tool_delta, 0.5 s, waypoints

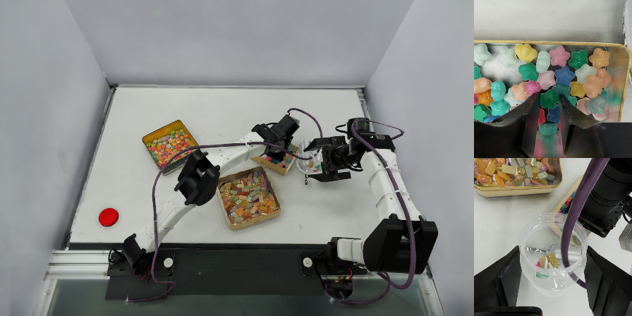R 242 770 450, -31 88 35, -14 -40 90, 73. L 156 913 568, 28 84 47, 86 -1 -50, 21. Camera 943, 1 86 52, 100 -1 0

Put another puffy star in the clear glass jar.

R500500500500500500459 L551503426495515497495
